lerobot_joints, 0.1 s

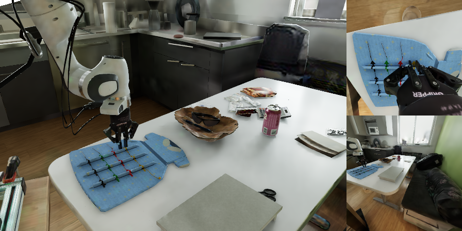R joints 57 33 -12 -125 17 157 108, 405 372 20, 0 0 -100, 98 22 0, 20. Camera 277 -510 572, 32 84 -44, 93 -36 0
{"j1.pos": 56.7, "j2.pos": 32.7, "j3.pos": -12.2, "j4.pos": -124.6, "j5.pos": 17.0, "j6.pos": 157.5, "j7.pos": 107.5, "grip.pos": 23}

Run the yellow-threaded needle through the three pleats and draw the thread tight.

{"j1.pos": 56.7, "j2.pos": 33.0, "j3.pos": -12.3, "j4.pos": -124.2, "j5.pos": 16.9, "j6.pos": 157.3, "j7.pos": 107.7, "grip.pos": 22}
